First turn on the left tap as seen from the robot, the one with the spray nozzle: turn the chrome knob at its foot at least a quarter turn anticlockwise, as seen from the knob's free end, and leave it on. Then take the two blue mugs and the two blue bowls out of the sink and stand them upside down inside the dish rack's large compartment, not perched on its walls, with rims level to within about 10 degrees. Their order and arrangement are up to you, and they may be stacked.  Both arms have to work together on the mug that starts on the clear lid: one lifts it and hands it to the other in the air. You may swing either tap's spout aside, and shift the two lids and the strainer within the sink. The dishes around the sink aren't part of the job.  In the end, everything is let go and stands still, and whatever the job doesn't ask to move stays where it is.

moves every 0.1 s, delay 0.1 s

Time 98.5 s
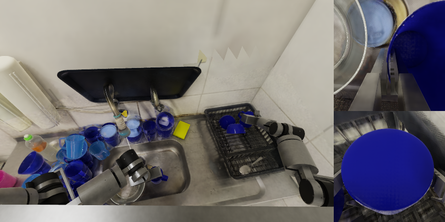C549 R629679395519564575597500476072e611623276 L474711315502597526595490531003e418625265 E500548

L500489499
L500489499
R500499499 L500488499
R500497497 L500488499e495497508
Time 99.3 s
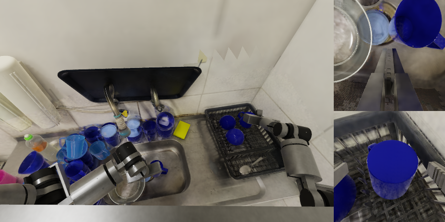C549 R627670389519563575597500476080e610627269 L474696315502597526595490531000e414625268 E500548

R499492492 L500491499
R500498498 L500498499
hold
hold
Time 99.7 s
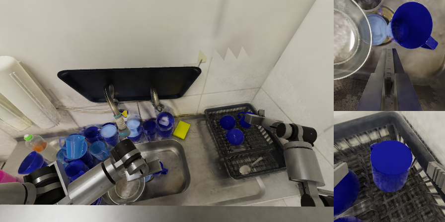C549 R627667386519563575597500476080e610628266 L474693315502596526595490531000e414625269 E500548

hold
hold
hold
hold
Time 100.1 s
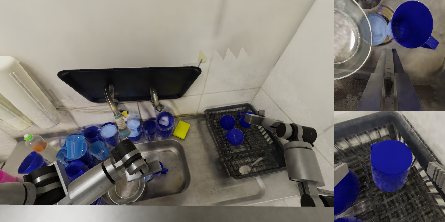C549 R627667386519563575597500476080e610628266 L474693315502597526595490530000e414625269 E500548

L499503504501499501500e503499499
L498511513505497503500e508499495
L497518522510496504500e513500491
L497522524513497505500e516500487
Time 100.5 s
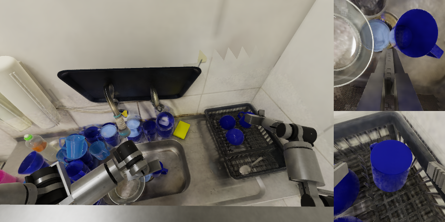C549 R627667386519563575597500476080e610628266 L472697319498595531594491533000e416624267 E500548

L498522520513500505500e517499487
L501517513510503505500e515498489
L501510507506502503500e510498493
L501503502e504499497
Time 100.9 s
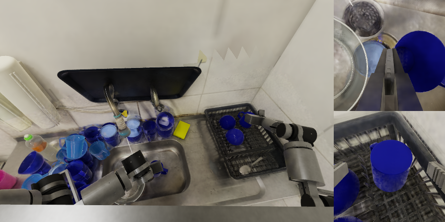C549 R627667386519563575597500476080e610628266 L472705326492588546595492531000e422624263 E500548

hold
hold
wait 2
L501505500500500500530
L502511501500500500530
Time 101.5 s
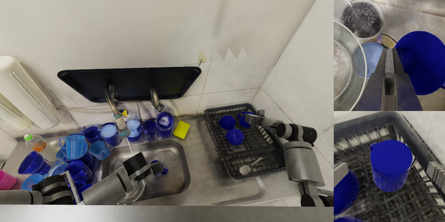C549 R627667386519563575597500476080e610628266 L472706327492588547595492531008e423624262 E500548

L503513501500501500515
L503512501
L503512501
L503512502
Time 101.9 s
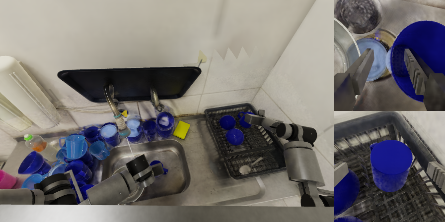C549 R627667386519563575597500476080e610628266 L473711326492588547595492531031e426622263 E500548

L503511502
L503511501
L503506501500500501470e510489509
L502500501500500501470e505493506
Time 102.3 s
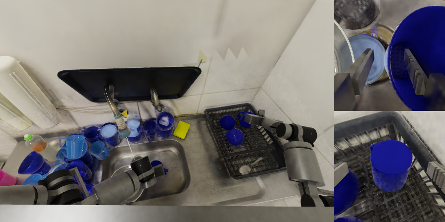C549 R627667386519563575597500476080e610628266 L473717327491588547595493531021e430619266 E500548

L501498502500500500489
hold
hold
hold
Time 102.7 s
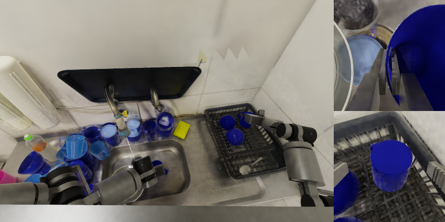C549 R627667386519563575597500476080e610628266 L474716327491588547595493531005e431618267 E500548

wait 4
L500488500
L500477499
L499463498
L499451499
L499457499
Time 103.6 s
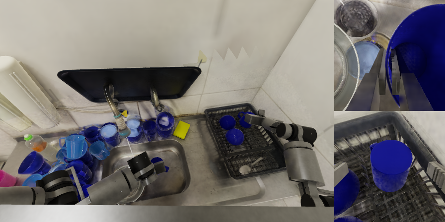C549 R627667386519563575597500476080e610628266 L475703327492588547595493530005e426622265 E500548

L499468499
L499484500
L499496500e497498506
Le497498505
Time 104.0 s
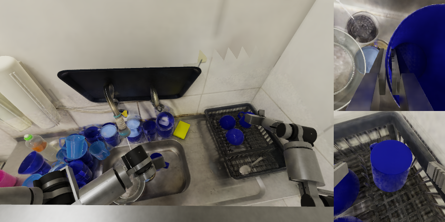C549 R627667386519563575597500476080e610628266 L475692327492588547595492531005e423623265 E500548

hold
hold
hold
R494500497497500503500 L501498500500500499496
R489500495495501507500 L503497501501500497496
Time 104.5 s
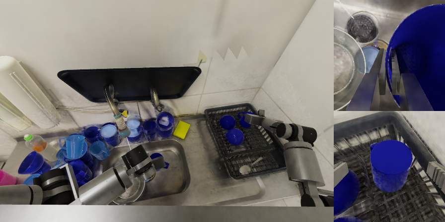C549 R626668386518564574597500476080e610628266 L475692327492588547595492530005e422623266 E500548

R487499496494502508500 L503496502501500497497
R487499496494502508500 L502497501501500497496
R486499495495502508500 L503496501501499497497
R487500495495502508500 L502497501501499497497
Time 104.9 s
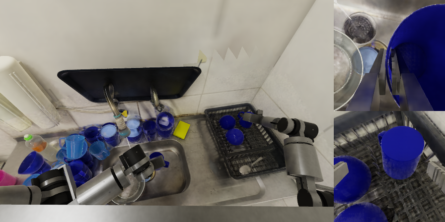C549 R621668384513572568596509473080e608627270 L475691328495587548594488531005e420624266 E500548

R487500495494502508500 L503496502501500497496e491500506
R487499496494502508500 L502496501501500497497e490500507
R486500496494502508500 L502495502502500497497
R487500495494502508500 L502497502502500497497
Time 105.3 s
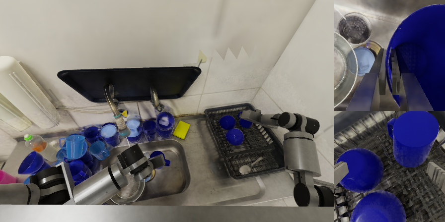C549 R616668382506578562593518468080e606625273 L477689329499587550594483531005e418624267 E500548

R487499495495501508500 L502497502501500497496
R487499496495501508500 L502497501501500497497
R487500495494502508500 L503496501501499496497
R486499495494502508500 L503496501501499496496
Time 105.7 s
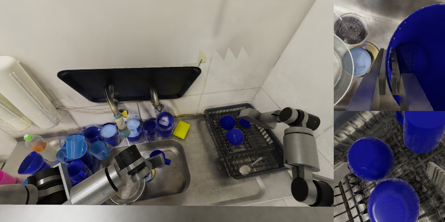C549 R610668380497583555590527464080e605623277 L478688329503586552593478531005e416625267 E500548

R486499496494502508500 L503496501501500497497e493499505
R487499496495502508500 L502497501501500497497e493499506
R487498495495502508500 L502496503501500497497
R487498495494502509500 L502496502501500497497
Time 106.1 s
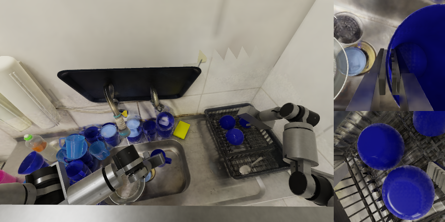C549 R605668378489587548585534459080e604620280 L479687329507585553591473531005e413625268 E500548

R487497496494502509500 L502496501501500497497
R487496496495502508500 L503497501501500497497
R487496495495501508500 L503497501501499497496
R487495495494501508500 L502496501501499497497
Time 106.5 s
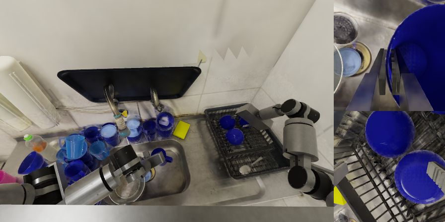C549 R599667376479588542578541453080e604618284 L480685330511583554590468531005e412626268 E500548

R488494496495502507500 L502496502501500497496
R488493496496502506500 L503497502501500497497
R488493496496501505500 L503496501501500496497
R489493496497500503500 L502496501501500496497e493500503
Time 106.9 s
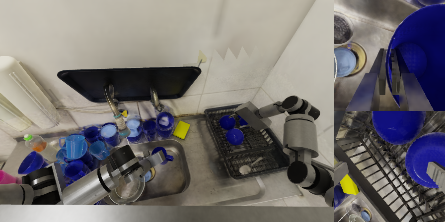C549 R594665374471589536573545448080e603615286 L481684331515582555588464530005e410626267 E500548

R489492496498500503500 L502497501502499497497
R489492496498500503500 L503496502502500497497
R482488493498501504500 L507490504503500492497
R475484491497501505500 L511484506505499486497
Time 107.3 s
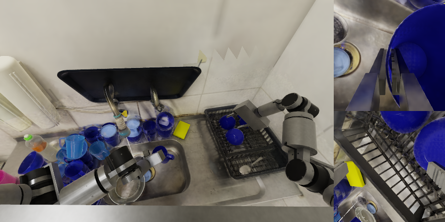C549 R589662372466588533570547446080e601614287 L483681332520579558585457530005e408627267 E500548

R472483490496501505500 L513482507505498484497
R473482490496501505500 L513482507505499484497
R473482490497501505500 L513482507506499484497
R473482490497501505500 L512483507506499485497
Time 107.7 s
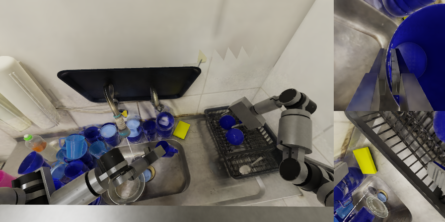C549 R577655368460587529565549442080e596614288 L489674335536568564572436528005e402629264 E500548

R473482490496501505500 L512482506506499485497
R473482490496501505500 L512482506506499484497
R472481490497500505500 L513482507505499484497
R473482490497500505500 L513482507505499485497
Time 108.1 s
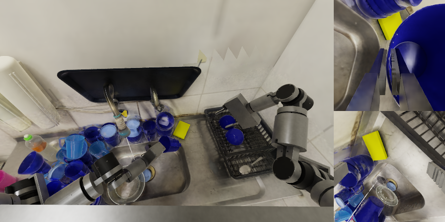C549 R566647364454585525560551438080e591613289 L494666338549552570554419523005e398631260 E500548

R473482490497501505500 L513482507506499484497
R473482490497501505500 L512482506506499484497
R473482490496501505500 L512482506506498485497
R472481489496501505500 L513481506506498484497
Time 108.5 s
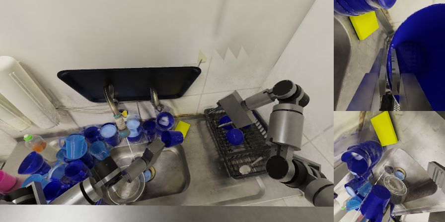C549 R554640360448582522555552435080e585611289 L499658341558533575532407516005e400632254 E500548

R472481490497501505500 L514481506505499484497
R473482490497501505500e493497500 L513482506505499484497
R474482490497501505500e495498501 L513481506506499484497
R474482490497500505500 L513481505506499484497
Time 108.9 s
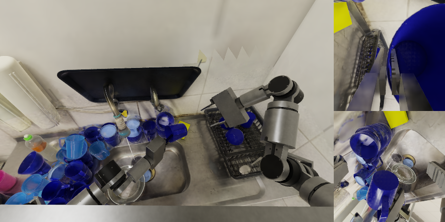C549 R543632356442579519549553431080e579609289 L505650344562512578508401509004e409633247 E500548

R472482489497500505500 L513481506506499484497
R472482489497501505500 L513481506505499484497
R474483490497501505500e495497501 L512481506505499485497
R476483491497500505500e500498502 L511482506505499485497
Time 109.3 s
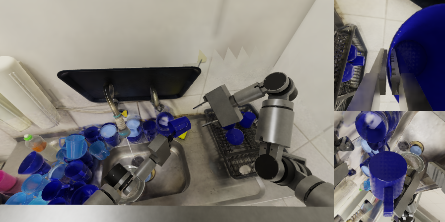C549 R531625351436575516544553427080e575607289 L510643347561491579485401501004e422629243 E500548

R488491496 L507489504503499491497
R497497499 L502494502
hold
hold
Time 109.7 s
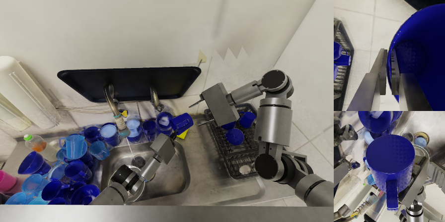C549 R527621350434574515542553426080e575607289 L513639348559483579475403497004e429626245 E500548

hold
L504495500
L509491499500501500497
L510489500500502500497
L509489500e496501507
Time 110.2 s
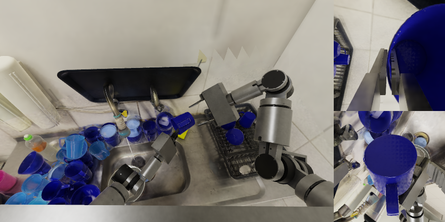C549 R527621350434573515542553426080e575607289 L515637347560483578475403497004e429626246 E500548

L509490500500501500497
L509490501500502500497
L510489500
L510489500501502500497
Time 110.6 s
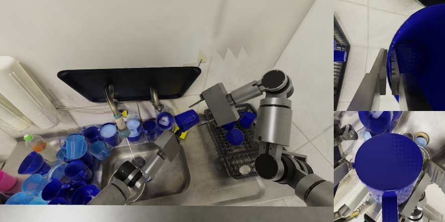C549 R527621350434573515542553426080e575607289 L519633347561483577475403498004e429626248 E500548

L508491500
L505493500
L503496500
Le496501504
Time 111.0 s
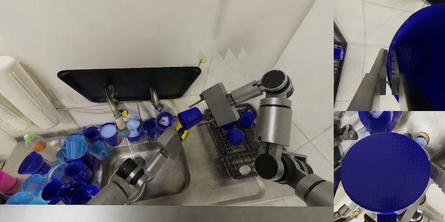C549 R527621350434573515542553426080e575607289 L522629348562482576475403497004e429625249 E500548

Le495501504
hold
R500500500500500500473
R500500500500500500473
